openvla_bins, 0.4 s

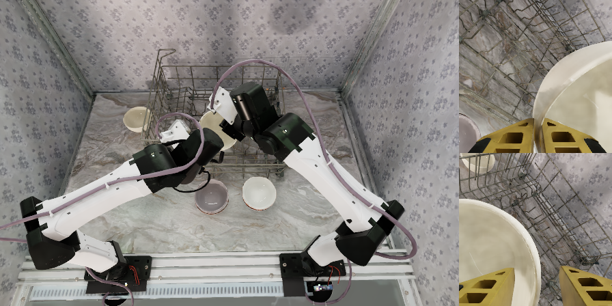R 4 -104 710, -37 -32 87, 59 -81 -5, 34. L -67 -22 731, 17 -33 93, 66 -66 -36, 3. Camera 902, -1 -51 -86

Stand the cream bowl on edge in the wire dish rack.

128 129 128 128 128 128 92 128 128 128 128 128 128 0
